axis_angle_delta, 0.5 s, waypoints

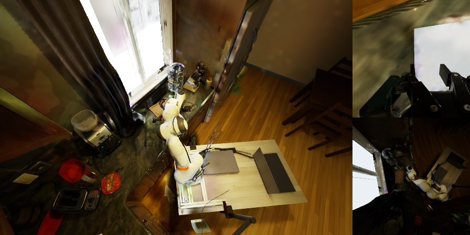R 638 -7 43, -2 -1 -100, -49 87 0, 49. Camera -197 116 1267, 54 -5 -84, -9 -100 0

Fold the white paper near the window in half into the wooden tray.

position: 0.9 0.0 0.1; rotation: 0.38 -0.80 0.47 1.7; gripper: 5.0
